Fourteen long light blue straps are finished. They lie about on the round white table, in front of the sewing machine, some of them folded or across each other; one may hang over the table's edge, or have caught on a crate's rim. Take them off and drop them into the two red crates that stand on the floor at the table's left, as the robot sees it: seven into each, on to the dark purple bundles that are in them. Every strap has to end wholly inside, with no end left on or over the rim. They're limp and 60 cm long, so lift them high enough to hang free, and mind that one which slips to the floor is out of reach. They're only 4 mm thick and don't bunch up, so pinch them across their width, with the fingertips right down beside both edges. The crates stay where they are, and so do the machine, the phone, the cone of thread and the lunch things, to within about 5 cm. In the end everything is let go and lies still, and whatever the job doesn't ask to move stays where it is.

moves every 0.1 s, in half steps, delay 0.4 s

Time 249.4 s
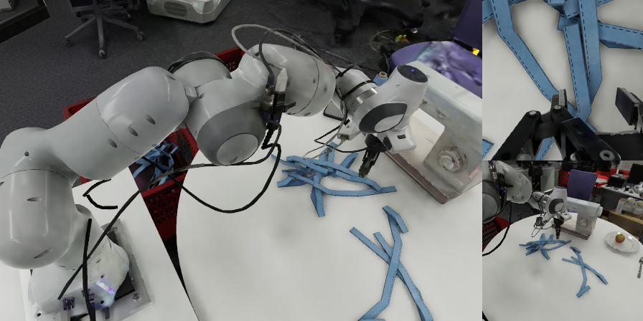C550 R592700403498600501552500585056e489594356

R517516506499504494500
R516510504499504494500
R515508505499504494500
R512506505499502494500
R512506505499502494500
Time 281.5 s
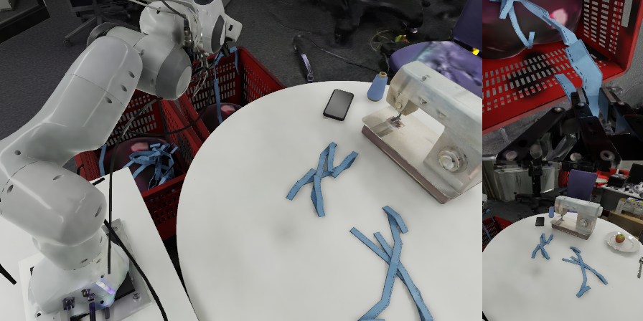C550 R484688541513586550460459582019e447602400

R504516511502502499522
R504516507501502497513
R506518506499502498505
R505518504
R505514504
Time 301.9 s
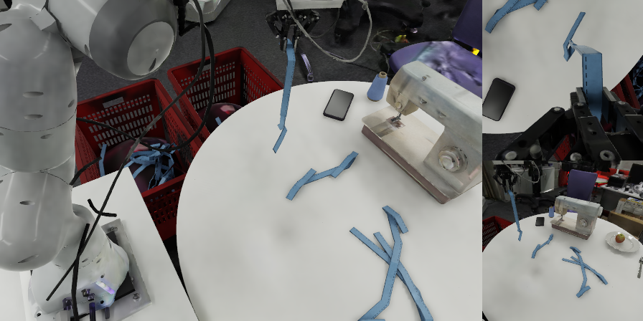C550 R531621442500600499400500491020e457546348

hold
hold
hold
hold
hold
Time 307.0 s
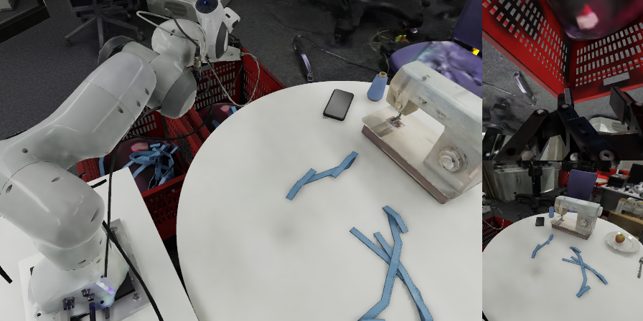C550 R485691544513584553401512505047e450612400

R503512501
R502506499
R503498498
R502496499
R501496497
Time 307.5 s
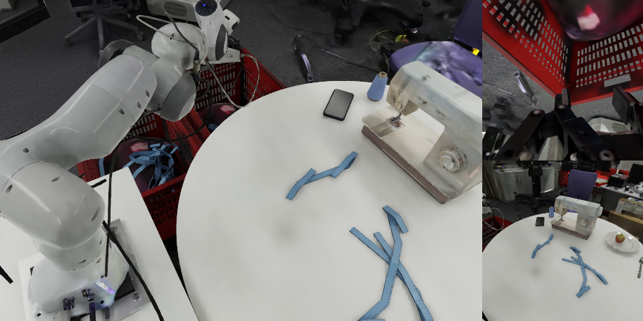C550 R485694545514584553401513504050e449614400

hold
hold
hold
hold
hold
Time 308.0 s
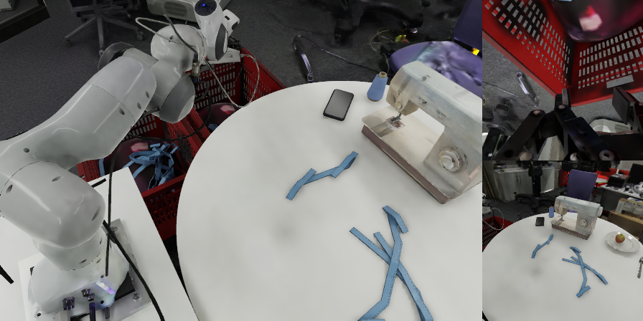C550 R485694545515584552401514505050e448616401

hold
hold
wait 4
R502496499
R502496499
hold
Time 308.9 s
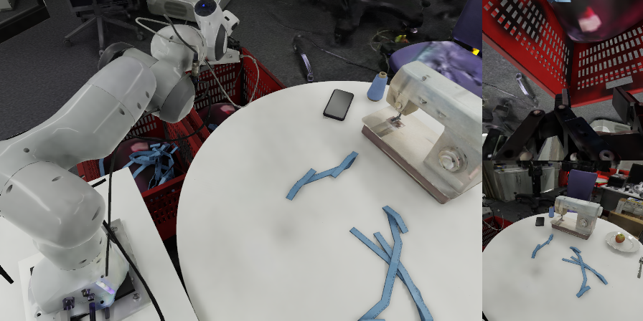C550 R485694545514584552401514505050e448616401

hold
hold
hold
hold
hold
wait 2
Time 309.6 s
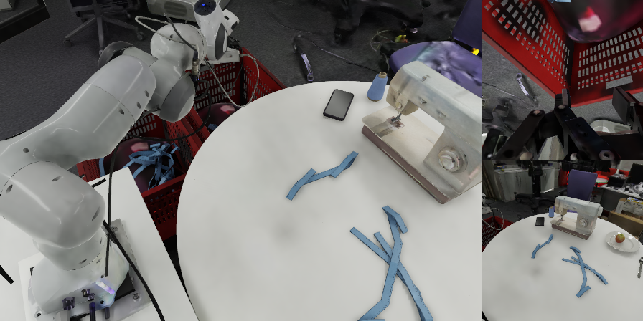C550 R485694545515584552401514505050e448615400

hold
R510496482498504501500
R521494464498508504500
R543486428494516506500
R559480395492522510500
R572474362488528512500
R577470339485532514500
R574468326483534515500
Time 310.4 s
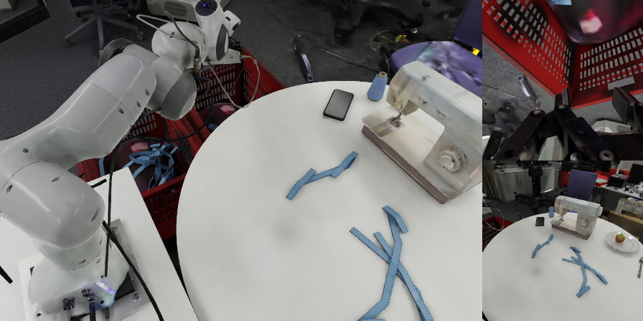C550 R487694542515585551401513508050e450611399

R568466323484536516500
R561464325485536518500
R558464331488536519500
R556466335488534519500
R556470339488534519500
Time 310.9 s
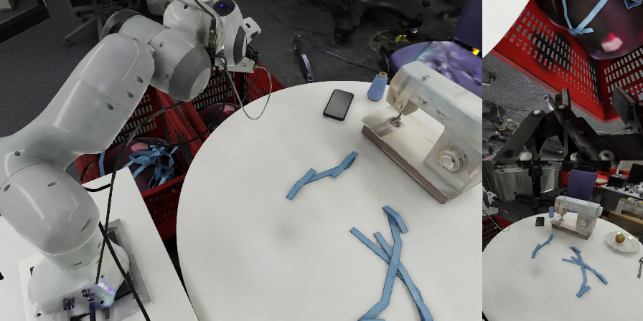C550 R505691519519589542404508527050e460591390

R558474343487534517500
R559476349487534517500
R560480353487534517500
R560482358488534519500
R563488363488534519500
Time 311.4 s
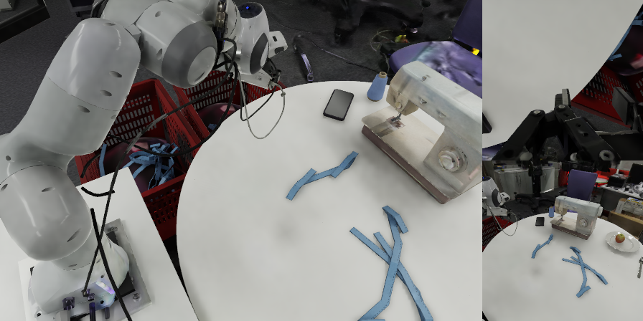C550 R522686486518594529413501549050e465572376

R565492366490534518500
R566498373490532518500
R569506376491532517500
R571514379491532517500
R571522384491530517500
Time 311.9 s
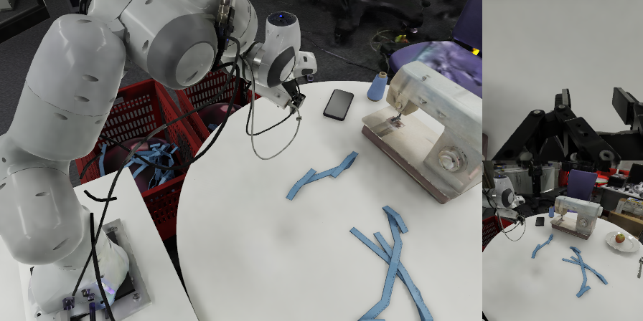C550 R538685453514598516428499570050e468563364

R567528400493528516500
R563532419495526515500
R556534449496520514500
R552538474499516510500
R540534502501510509500
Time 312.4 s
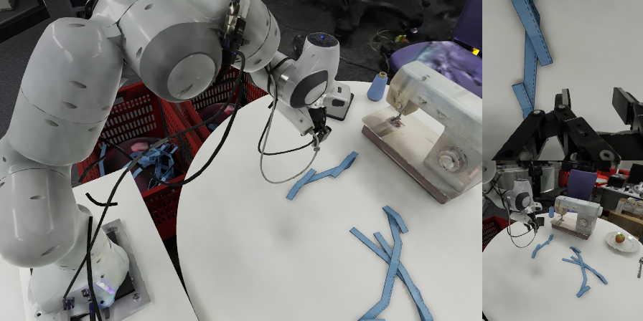C550 R553688421507600504448500585050e471561356

R532528518501506506500
R523518535503502505500
R518512543
R516508544506498503500
R515506545505496501500
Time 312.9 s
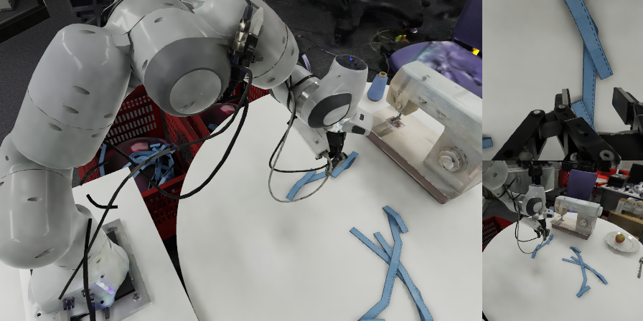C550 R561693403501600498460502592050e475564352

R514506543505496501500
R514506543505496501500
R514504540505496501500
R518498534504496500500
R519492524
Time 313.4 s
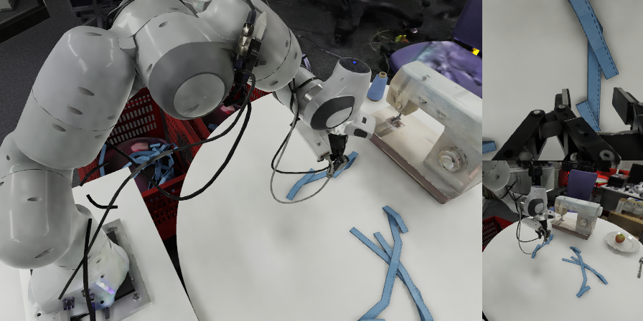C550 R562695403500600498462502592050e476565353

R516488511
R511490503
R503494498
R500498496
R497500495
